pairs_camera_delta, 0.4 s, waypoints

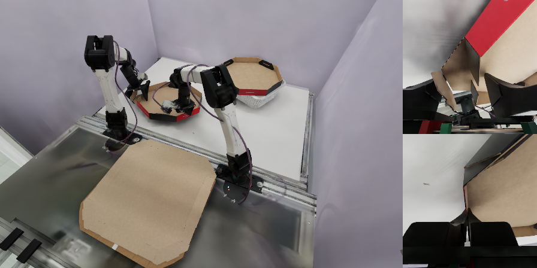R -67 -105 1019, -11 71 70, -61 -60 51, 1. L -358 -202 1134, 29 69 66, 95 -12 -30, 84. Camera 735, 0 -67 -74

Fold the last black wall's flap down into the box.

R: position x=+11 y=+16 z=-1 rotation rx=-0.2 ry=+3.7 rz=-1.7 grip=-1 | L: position x=+35 y=-6 z=-6 rotation rx=+1.2 ry=-2.7 rz=+2.1 grip=+1
